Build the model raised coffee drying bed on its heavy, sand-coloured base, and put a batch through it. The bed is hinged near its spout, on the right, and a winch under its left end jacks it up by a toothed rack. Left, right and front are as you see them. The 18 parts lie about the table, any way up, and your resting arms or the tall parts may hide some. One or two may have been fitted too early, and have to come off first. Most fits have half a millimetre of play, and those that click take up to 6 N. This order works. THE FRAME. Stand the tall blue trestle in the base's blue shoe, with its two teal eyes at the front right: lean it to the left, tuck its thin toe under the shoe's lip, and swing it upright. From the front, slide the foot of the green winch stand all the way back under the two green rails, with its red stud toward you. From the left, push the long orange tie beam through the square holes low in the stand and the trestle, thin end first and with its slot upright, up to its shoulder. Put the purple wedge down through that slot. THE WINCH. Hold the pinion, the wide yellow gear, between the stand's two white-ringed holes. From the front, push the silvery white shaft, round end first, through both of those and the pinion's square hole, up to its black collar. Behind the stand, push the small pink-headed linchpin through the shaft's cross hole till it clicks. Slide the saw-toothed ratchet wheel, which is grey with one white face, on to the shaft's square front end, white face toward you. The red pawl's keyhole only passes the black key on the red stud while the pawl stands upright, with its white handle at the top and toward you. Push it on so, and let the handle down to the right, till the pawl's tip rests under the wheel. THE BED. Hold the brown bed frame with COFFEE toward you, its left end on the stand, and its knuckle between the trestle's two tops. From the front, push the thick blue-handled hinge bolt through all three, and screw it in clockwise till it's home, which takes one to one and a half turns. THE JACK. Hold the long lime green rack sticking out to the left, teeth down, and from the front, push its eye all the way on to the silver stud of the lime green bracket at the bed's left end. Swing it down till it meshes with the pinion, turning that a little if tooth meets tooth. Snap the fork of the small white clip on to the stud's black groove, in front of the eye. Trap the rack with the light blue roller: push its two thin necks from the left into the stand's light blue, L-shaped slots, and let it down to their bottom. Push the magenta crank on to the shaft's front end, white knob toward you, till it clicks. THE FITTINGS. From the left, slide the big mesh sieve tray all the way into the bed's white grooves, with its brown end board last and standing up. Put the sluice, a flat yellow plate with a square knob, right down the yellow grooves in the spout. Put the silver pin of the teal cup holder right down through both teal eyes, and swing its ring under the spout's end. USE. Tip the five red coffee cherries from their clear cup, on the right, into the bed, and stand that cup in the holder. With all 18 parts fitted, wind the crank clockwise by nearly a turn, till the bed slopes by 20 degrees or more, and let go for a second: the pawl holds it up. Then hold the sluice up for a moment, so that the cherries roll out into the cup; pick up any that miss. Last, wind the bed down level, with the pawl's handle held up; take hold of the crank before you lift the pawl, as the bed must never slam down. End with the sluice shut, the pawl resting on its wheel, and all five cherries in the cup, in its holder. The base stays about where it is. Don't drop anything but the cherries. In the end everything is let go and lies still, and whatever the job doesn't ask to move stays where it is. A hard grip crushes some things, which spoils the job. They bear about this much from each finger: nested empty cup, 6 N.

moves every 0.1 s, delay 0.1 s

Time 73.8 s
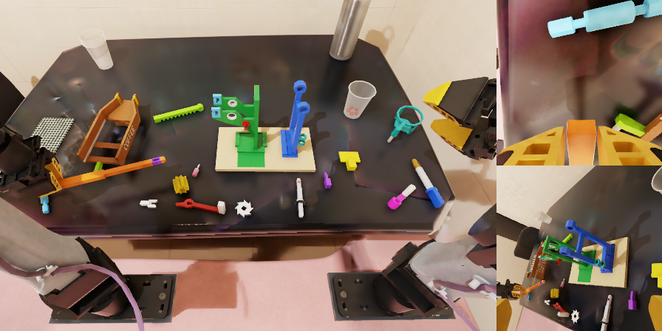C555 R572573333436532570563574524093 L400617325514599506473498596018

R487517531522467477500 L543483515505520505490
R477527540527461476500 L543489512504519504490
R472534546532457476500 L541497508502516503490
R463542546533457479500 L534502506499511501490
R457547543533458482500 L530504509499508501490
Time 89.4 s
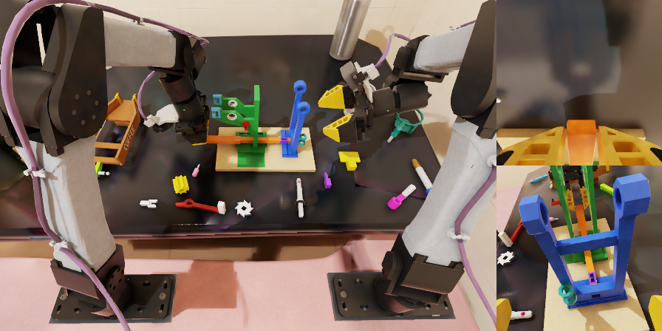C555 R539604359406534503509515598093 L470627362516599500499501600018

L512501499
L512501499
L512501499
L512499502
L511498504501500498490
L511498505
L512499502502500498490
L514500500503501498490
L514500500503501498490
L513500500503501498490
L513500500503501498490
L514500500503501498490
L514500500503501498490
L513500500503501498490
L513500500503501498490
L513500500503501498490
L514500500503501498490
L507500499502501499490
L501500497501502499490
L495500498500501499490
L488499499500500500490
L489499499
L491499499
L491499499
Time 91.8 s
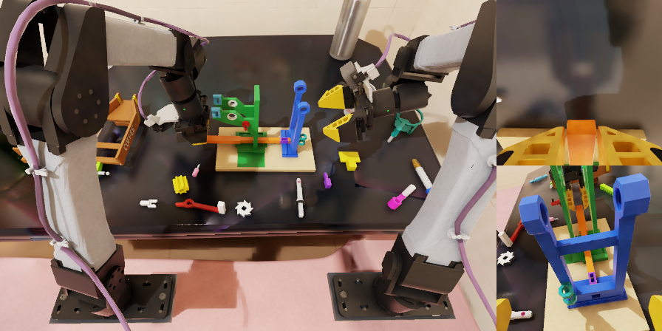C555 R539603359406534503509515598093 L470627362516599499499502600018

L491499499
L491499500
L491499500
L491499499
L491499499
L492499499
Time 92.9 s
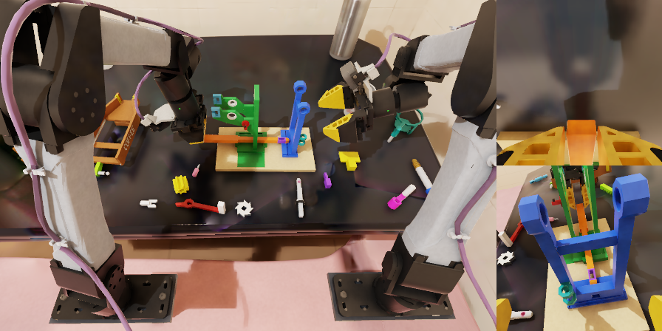C555 R539603359406534503509515598093 L468627363519598499500501600018

L498499498
L499499498
L499499498
L499499498
L503499500501500500490
L506499503502499498490
L507500500
L508501496501500498490
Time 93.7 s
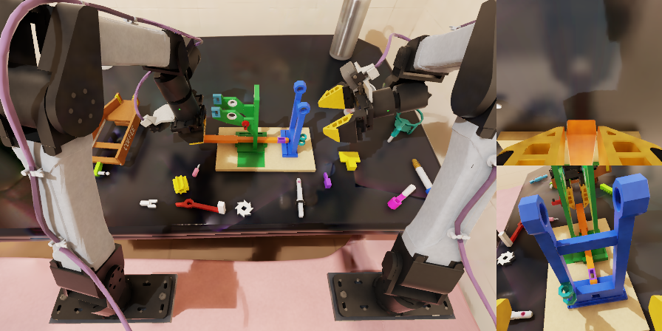C555 R539603359406534503509515598093 L468627362519598500499500600018

L508501497
L508501499
L508501499
L508501500
L508501500
L508501500
L507501500
L507501500
L506501500
L506501500
L502501499
L497500499500502500490
L494500500500501499490
L492499502500500498490
L497500501500501498490
L503501501500502498490
L503501501
L502501501
L502500501
L502500501
L502500501500502498490
L502500501
L502500501
L502500501
L502500501
L502500501
L502500501
L502501501
L502501501
L502501501
L502501501
L502501501
hold
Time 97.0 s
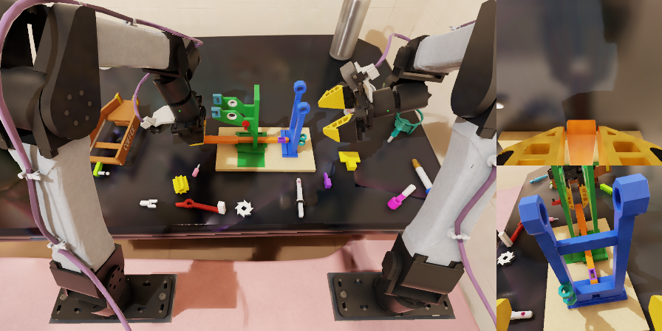C555 R539603359406534503509515598093 L468627362519598501499499600018

hold
hold
L502500499
L502500499
L502500498
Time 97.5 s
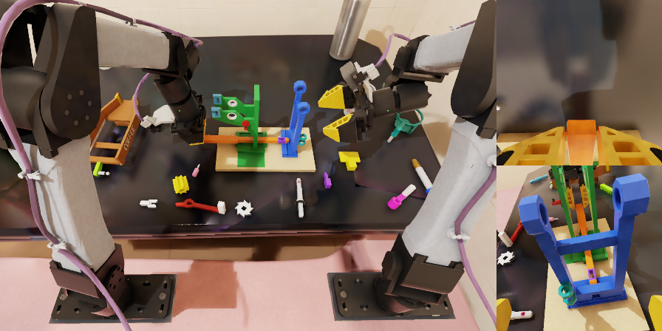C555 R539603359406534503509515598093 L468627362519598502500498600018

L501500498
L501500498
L502500498
L503500498
L504500498
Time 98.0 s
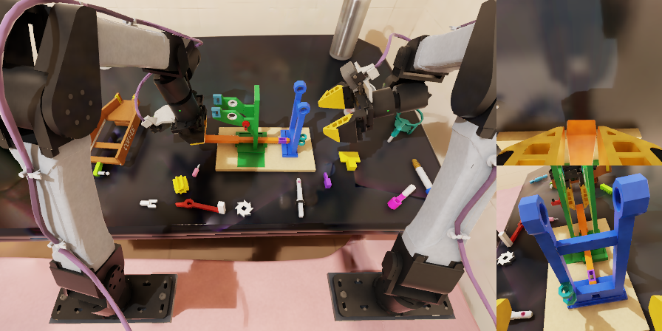C555 R539603359406534503509515598093 L469627363520598502501498600018

L505500498
L507500498
L509500498
L511500498
L514500498
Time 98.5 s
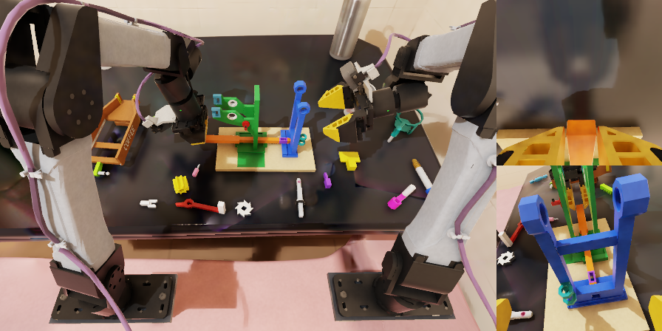C555 R539603359406534503509515598093 L469627362520598501500499600018

L513501498
L513500499
L513501499
L512501499
L512501499
L512501499
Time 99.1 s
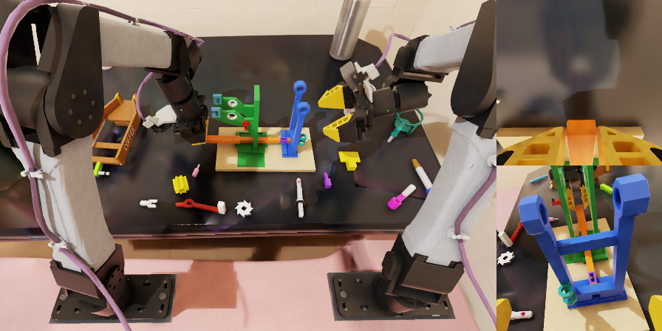C555 R539603359406534503509515598093 L470627362520598500499500600018

L512501499
L511501499
L511500499
L511501499
L511501499
L511499502501500499490
L511496504502500498490
L512498502
L514500500
L514501499
L514501499
L513501499
L513501498
L513501498
L513501498
L513501498
L513501498
L513501498
L507501497501501499490
L501500497500502499490
L495500498500501499490
L489499501501500499490
L489499501
L491499500
L491499500
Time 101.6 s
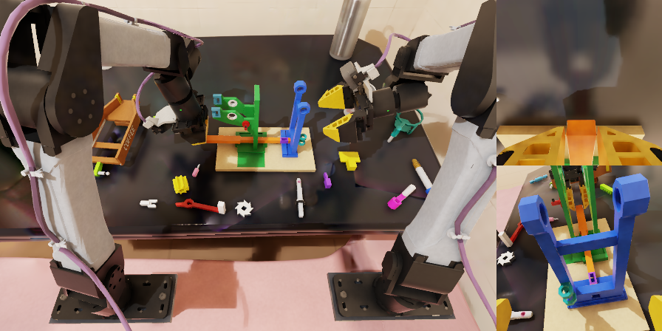C555 R539603359406534503509515598093 L470627362523597499499501600018

L491499500501500503490
L491499500501500503490
L491499500501500503490
L491499500501500503490
L491499500501500503490
L493500500502500501490
L496501500502500498490
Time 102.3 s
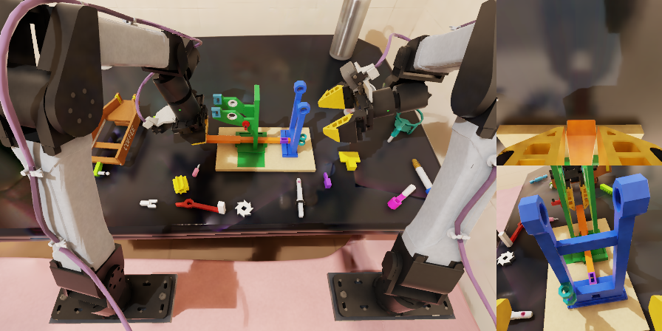C555 R539603359406534503509515598093 L470627363524597500501500600018

L496501499
L498501499
hold
hold
hold
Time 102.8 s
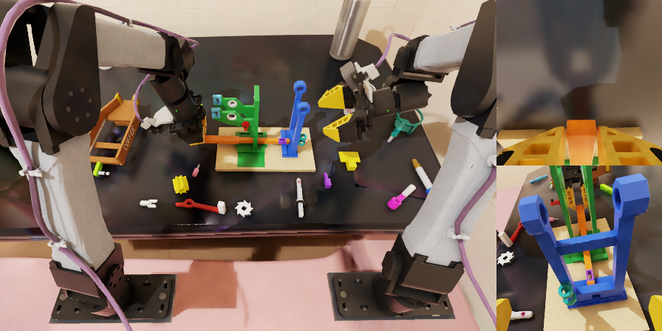C555 R539603359406534503509515598093 L469628363526597500502500600018

L500499499501497501490
L500499499501497501490
hold
hold
L500499502
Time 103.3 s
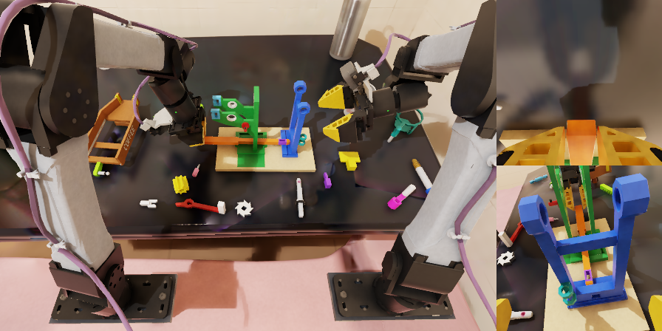C555 R539603359406534503509515598093 L469628362526597500501500600018

L499499503
L499499503
L499499503
L499499502
L499499502
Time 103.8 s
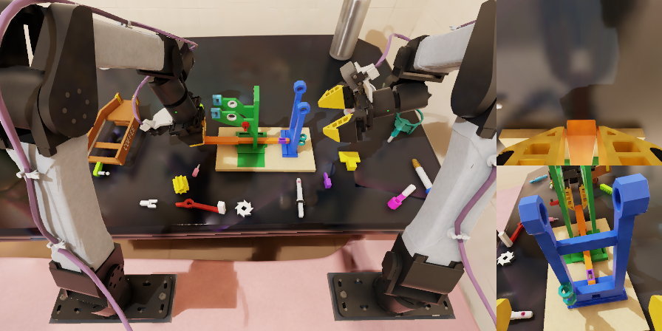C555 R539603359406534503509515598093 L468628362526597500499500600018

L499499501
hold
L500500501
L501500501
hold
hold
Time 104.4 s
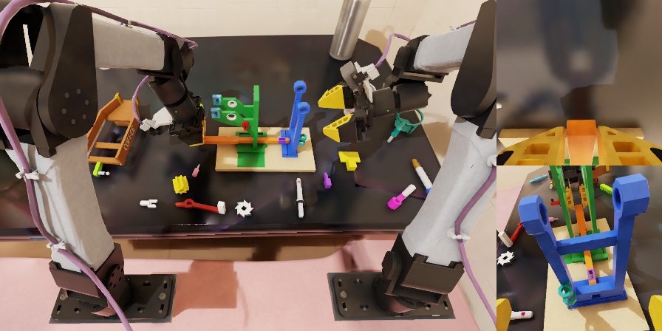C555 R539603359406534503509515598093 L468627362525597501499499600018

hold
hold
hold
L503499503501501499490
L504498506
L505498508
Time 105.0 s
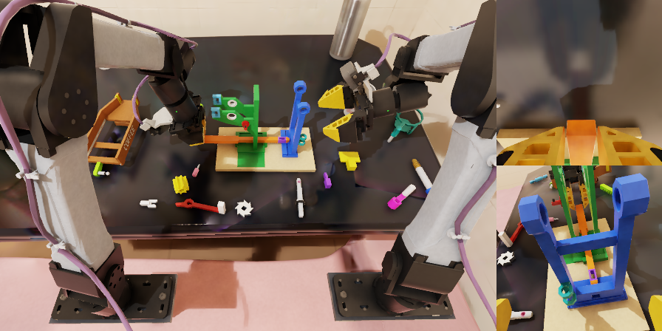C555 R539603359406534503509515598093 L468627362525597501499499600018

L505498509502501499490
L507498508
L508499507
L510499507
L511499508
L514499508
L517499508
L520499507
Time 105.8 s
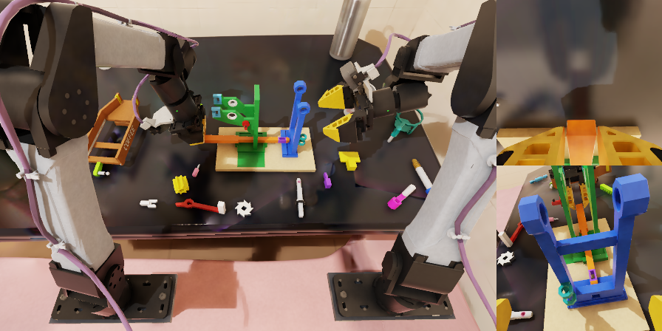C555 R539603359406534503509515598093 L469627362524597502499499600018

L522499507501501497490
L520499505501501496490
L519500502500501496490
L518501500499501495490
L517501500499502495490
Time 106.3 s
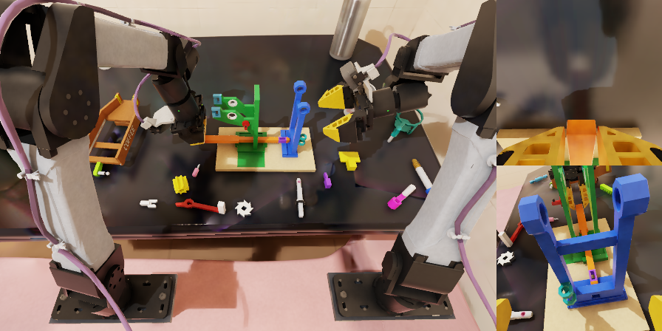C555 R539603359406534503509515598093 L469627362522598502498499600018

L516501500500502495490
L516501500500502495490
L515501500500502495490
L515501500500502495490
L515501500500502495490
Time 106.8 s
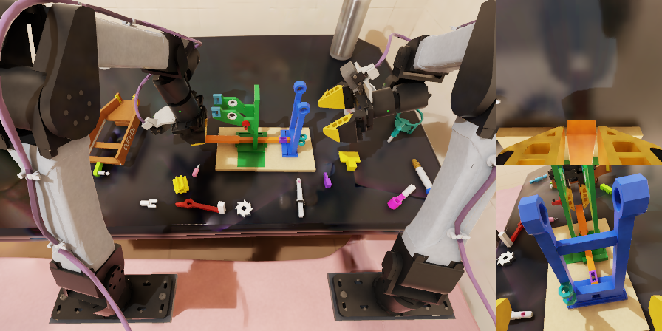C555 R539603359406534503509515598093 L469627362522598502498499600018

L514501501500502495490
L513501501500502496490
L513501501500502496490
L513501501500502495490
L512501501500502495490
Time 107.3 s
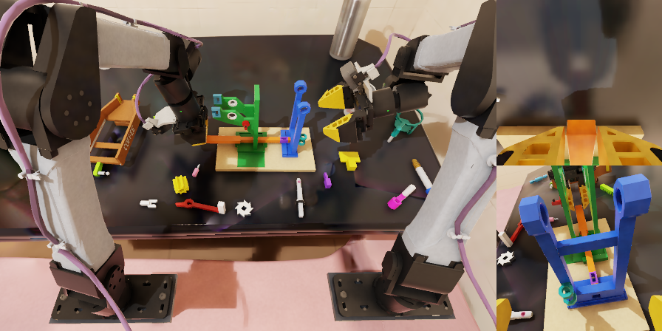C555 R539603359406534503509515598093 L470627362522598502498499600018

L512500499500502497490
L511498497500502498490
L512499499
L513501501
L513501501
L513501501
L513501500
L513501501
L513501501
L513501501
L513501501
L513501501
L507501500
L501500500500502499490
L495500500500501499490
L488499499500500500490
L489499499
L489499499
L491499499
L491499499
L491499499
L491499498
L491499498
L492499498
L495499499
L497499499
L498499498
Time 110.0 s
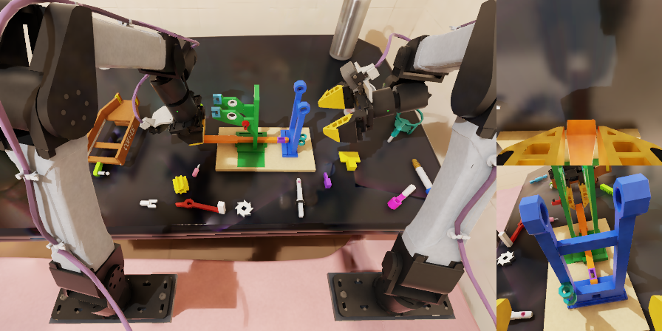C555 R539603359406534503509515598093 L468627362522598502499498600018

L499499498
L499499498
L499499498
L499499499
L501501499499500499490
L503502499498501497490
L506502499498501497490
L509502499498501496490
L511501499498502496490
L514501500498502496490
L516501500498502495490
L517501500498502495490
L519500500498502495490
L521500500499502494490
L521500500498502494490
L523500500499502494490
L526500500499503494490
L525500500499503494490
L525500500499503494490
L525500500499503494490
L525500500499503494490
L525500500499503494490
L524500501499503494490
L522500502499503494490
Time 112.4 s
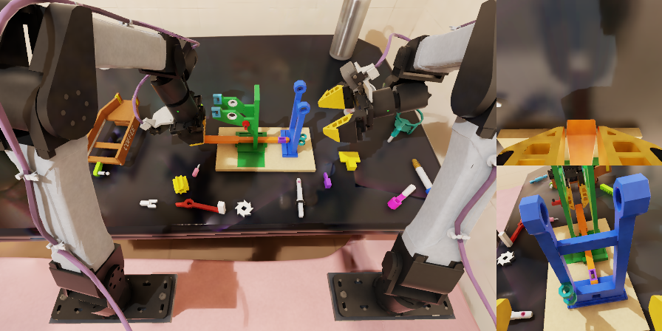C555 R539603359406534503509515598093 L469627362523597502498499600018

L520500502500504494490
L519500503500504494490
L519500503500504494490
L517500503500504495490
L514501503500504495490
L511502503500504496490
L508503503500504496490
L504504503500503497490
L501505503500503497490
L499505503499503497490
L497506502499502498490
L497506502499502498490
L498506502499502498490
L498506502499502498490
L498506502499502498490
L498506502499502498490
L498506502499502498490
L499506502499503498490
L499506502
